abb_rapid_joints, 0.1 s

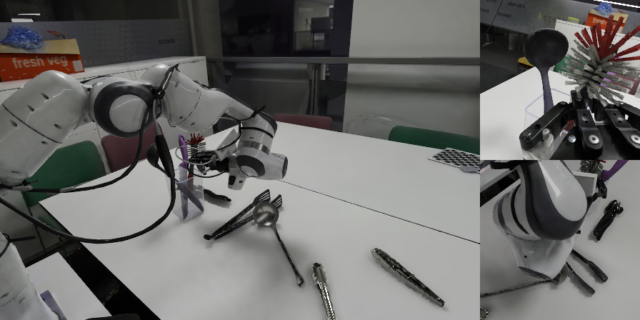R joints -14 53 1 -81 66 72 29, 605 115 217, -27 96 -6, 93 28 22, 14. Camera 27 -664 627, 66 63 -41, 67 -74 -6
MoveAbsJ [-14.5,52.6,1.0,-80.7,66.2,71.7,29.5], vmax, fine, tool0;
g_MoveTo 13.6;

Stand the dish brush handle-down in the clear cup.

MoveAbsJ [-13.1,55.2,0.4,-78.9,64.3,73.9,27.2], vmax, fine, tool0;
g_MoveTo 0.0;
